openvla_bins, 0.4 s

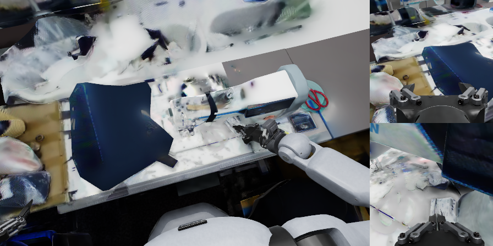R 210 18 1016, -49 -23 84, 73 -64 25, 3. L -481 218 676, 7 -55 83, 99 11 -1, 90. Camera 966, 0 -37 -93

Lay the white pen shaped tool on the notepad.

131 128 117 128 128 128 0 128 128 128 128 128 128 255
